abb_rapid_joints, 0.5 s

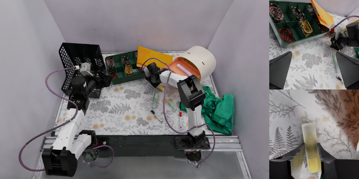R joints 29 120 84 -27 9 -19, 424 -113 22, 46 8 -88, 66 -70 28, 25. L joints -4 51 39 0 20 -27, 320 211 258, 90 -39 -18, -26 -83 49, 90. Camera -185 24 955, 52 2 -86, 0 -100 -2
T_ROB_R: MoveAbsJ [29.0,120.3,83.7,-27.0,8.5,-19.3], vmax, fine, tool0;
T_ROB_R: g_MoveTo 24.6;
T_ROB_L: MoveAbsJ [-4.1,51.5,39.4,0.5,19.8,-26.6], vmax, fine, tool0;
T_ROB_L: g_MoveTo 89.9;

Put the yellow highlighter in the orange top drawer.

T_ROB_R: MoveAbsJ [34.2,110.9,94.5,-50.4,10.8,-7.8], vmax, fine, tool0;
T_ROB_R: g_MoveTo 0.0;
T_ROB_L: g_MoveTo 90.0;
